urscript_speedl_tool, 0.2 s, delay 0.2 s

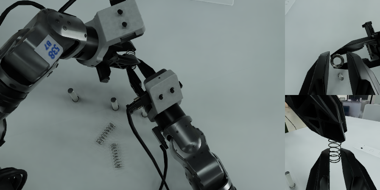R -17 535 237, -54 2 84, 84 1 54, 14. L -17 501 240, 62 77 19, 31 -1 -95, 22. Camera 705, 0 95 32, 100 0 0

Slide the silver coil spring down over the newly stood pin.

speedl(in_tool([0.000, 0.000, 0.000, 0.00, 0.00, 0.00]), a=5) # right
rq_move(255) # right
speedl(in_tool([0.004, -0.003, -0.001, 0.04, 0.00, 0.01]), a=5) # left
rq_move(255) # left
